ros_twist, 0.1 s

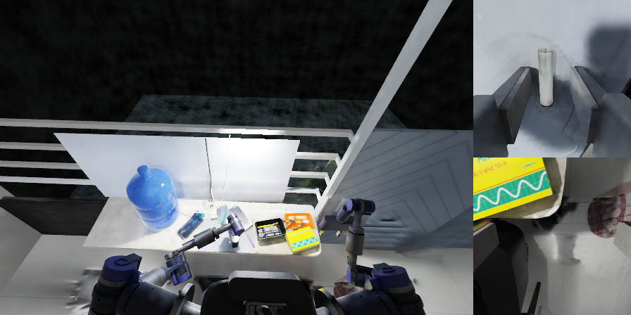R 414 -475 216, -1 0 -100, 1 -100 0, 90. L 433 90 19, -1 1 -100, -95 -33 0, 29. Camera -116 64 1354, 70 1 -71, 3 -100 1

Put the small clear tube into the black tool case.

right_twist: {linear: {x: 0.000, y: 0.000, z: 0.000}, angular: {x: 0.00, y: 0.00, z: 0.00}}
right_gripper: {position: 0.090}
left_twist: {linear: {x: -0.023, y: -0.012, z: -0.001}, angular: {x: 0.01, y: 0.05, z: -0.06}}
left_gripper: {position: 0.028}
